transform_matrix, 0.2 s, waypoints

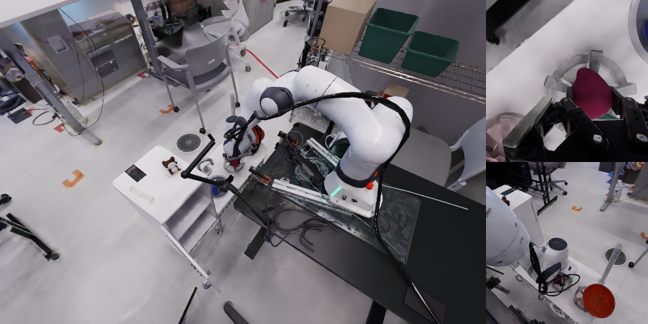R 573 3 45, -5 5 -100, 56 83 2, 51. Camera 46 609 1172, 35 -46 -81, -80 -61 0
matrix: -0.826 0.561 -0.046 0.573 0.559 0.827 0.051 0.003 0.067 0.017 -0.998 0.045; gripper: 0.051

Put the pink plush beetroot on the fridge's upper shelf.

matrix: -0.827 0.560 -0.048 0.569 0.558 0.828 0.044 0.003 0.064 0.010 -0.998 0.060; gripper: 0.010
